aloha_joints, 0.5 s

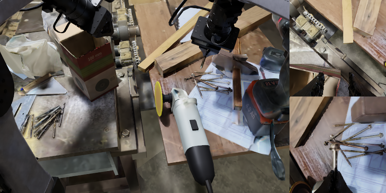R joints 19 113 100 -58 1 35, 431 -85 143, 31 9 -95, -26 -95 -17, 4. L joints 1 99 90 -49 18 30, 437 184 206, 50 -30 -81, -56 -82 -5, 30. Camera -83 0 567, 63 12 -77, 11 -99 -6
[0.013, 1.726, 1.563, -0.850, 0.306, 0.530, 0.32, 0.324, 1.980, 1.752, -1.013, 0.012, 0.606, 0.04]

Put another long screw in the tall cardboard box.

[-0.221, 1.429, 0.848, 0.271, 0.268, 0.141, 0.33, 0.413, 2.283, 2.303, -1.321, -0.173, 1.132, 0.00]
